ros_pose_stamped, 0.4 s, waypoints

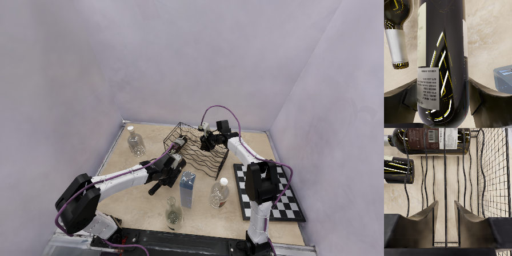R 467 -69 145, 33 71 -63, 90 -43 -1, 30. L 283 117 77, 49 -17 -86, -46 -88 -9, 74. Camera -94 -27 873, 70 3 -72, 8 -100 3
right_pose: {position: {x: 0.4672, y: -0.0690, z: 0.1451}, orientation: {x: -0.764, y: -0.479, z: -0.362, w: 0.236}}
right_gripper: {position: 0.0305}
left_pose: {position: {x: 0.2826, y: 0.1174, z: 0.0774}, orientation: {x: 0.933, y: -0.240, z: 0.267, w: 0.020}}
left_gripper: {position: 0.0738}

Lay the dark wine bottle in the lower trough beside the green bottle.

right_pose: {position: {x: 0.4667, y: -0.0692, z: 0.1448}, orientation: {x: -0.764, y: -0.479, z: -0.362, w: 0.236}}
right_gripper: {position: 0.0303}
left_pose: {position: {x: 0.3111, y: 0.1021, z: 0.0761}, orientation: {x: 0.907, y: -0.231, z: 0.349, w: 0.039}}
left_gripper: {position: 0.0330}
